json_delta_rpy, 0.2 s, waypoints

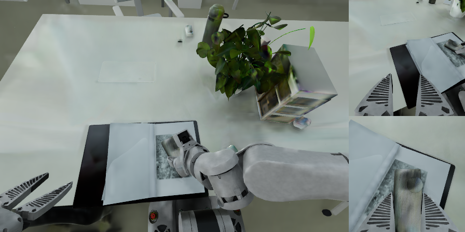R 535 117 36, 34 15 -93, 44 -90 1, 72. L 446 485 148, 58 -22 -78, -35 -94 0, 69. Camera 399 174 627, 46 -8 -88, -6 -100 6

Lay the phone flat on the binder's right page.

{"right": {"position": {"x": -0.3, "y": 1.4, "z": -7.4}, "rotation": {"roll": 0.2, "pitch": -0.1, "yaw": -0.1}, "grip": 0.57}, "left": {"position": {"x": -0.1, "y": 0.1, "z": -0.1}, "grip": 0.59}}
